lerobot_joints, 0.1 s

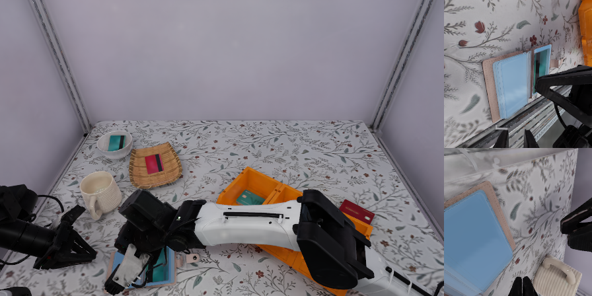R joints 74 148 125 -19 -5 -93, 177 250 62, 14 73 -67, 12 66 74, 0. L joints 15 66 30 -61 45 10, 148 316 80, 9 -71 -70, 8 -69 72, 13. Camera -165 -3 668, 76 3 -65, 3 -100 -2
{"right_j1.pos": 73.6, "right_j2.pos": 148.1, "right_j3.pos": 125.4, "right_j4.pos": -19.2, "right_j5.pos": -4.9, "right_j6.pos": -93.4, "right_grip.pos": 0, "left_j1.pos": 14.6, "left_j2.pos": 66.2, "left_j3.pos": 30.0, "left_j4.pos": -60.9, "left_j5.pos": 45.1, "left_j6.pos": 10.1, "left_grip.pos": 14}

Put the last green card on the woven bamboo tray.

{"right_j1.pos": 73.6, "right_j2.pos": 148.9, "right_j3.pos": 125.7, "right_j4.pos": -18.7, "right_j5.pos": -5.3, "right_j6.pos": -93.5, "right_grip.pos": 0, "left_j1.pos": 15.4, "left_j2.pos": 66.2, "left_j3.pos": 28.6, "left_j4.pos": -63.0, "left_j5.pos": 47.8, "left_j6.pos": 11.4, "left_grip.pos": 14}
